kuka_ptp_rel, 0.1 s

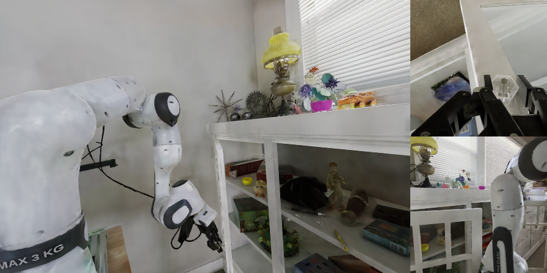R joints 37 67 -5 -121 31 209 43, 488 159 -540, 40 -10 -91, 56 81 16, 35. Camera 108 -422 -7, 52 85 -7, 85 -53 -9

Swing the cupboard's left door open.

PTP_REL {A1 -0.03, A2 0.01, A3 0.10, A4 0.00, A5 0.05, A6 0.04, A7 -0.06}
GRIP(60.2)
